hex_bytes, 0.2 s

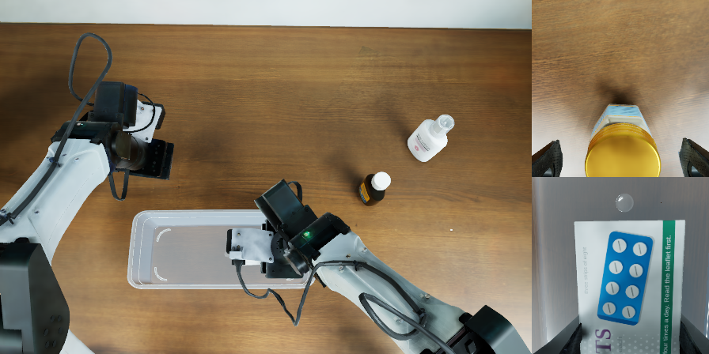R 3 764 87, -35 94 1, -1 -1 100, 49. L -227 743 265, 4 97 24, 99 0 -15, 73. Camera 790, 0 96 29, 100 0 0

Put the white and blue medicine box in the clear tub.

7FA7FF8047FB7F88029497F180E8138047F07FF4F3
